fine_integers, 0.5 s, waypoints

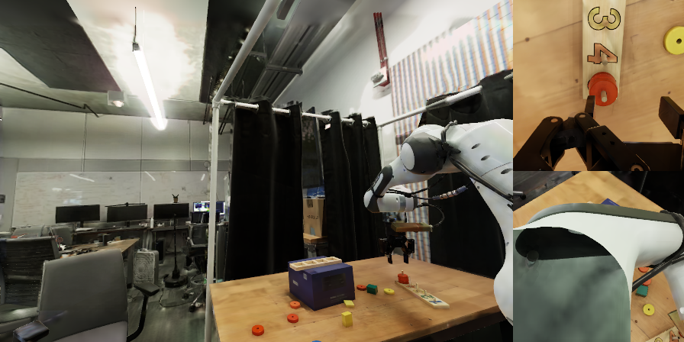R 543 -404 102, 3 0 -100, 43 90 2, 60. Camera -67 520 395, 90 -41 14, -41 -91 -4
54337,-40398,10234,6850,30331,184,6036

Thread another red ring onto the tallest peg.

47444,-21071,15123,7091,30579,41,6035
